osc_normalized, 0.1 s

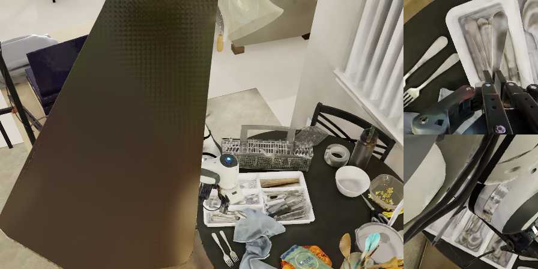R 502 289 106, 0 0 -100, -66 75 0, 10. Camera 1317 -355 1668, -58 37 -72, 54 84 0

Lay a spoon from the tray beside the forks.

[0.060, -0.081, 0.000, -0.001, 0.002, -0.149, 0.99]
